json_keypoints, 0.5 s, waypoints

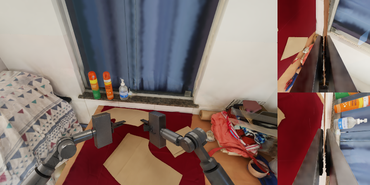R 575 -23 213, 74 53 -42, 47 4 88, 1. L 567 95 211, 59 -76 -28, 47 5 88, 1. Base. Camera 55 -2 829, 79 0 -61, 0 -100 -1
{"right": {"points": [487.0, -86.4, 263.6, 570.3, -23.5, 203.4, 580.4, -22.6, 222.1]}, "left": {"points": [496.2, 186.2, 244.4, 571.8, 95.5, 220.6, 561.8, 94.5, 202.0]}, "base": [0.0, 0.0, 0.000]}

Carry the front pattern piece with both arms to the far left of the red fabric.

{"right": {"points": [593.4, -83.2, 241.2, 652.1, 2.9, 180.7, 660.2, 7.5, 198.4]}, "left": {"points": [510.6, 177.2, 212.4, 612.6, 116.5, 192.3, 604.5, 111.9, 174.6]}, "base": [-0.2, -0.1, 0.000]}
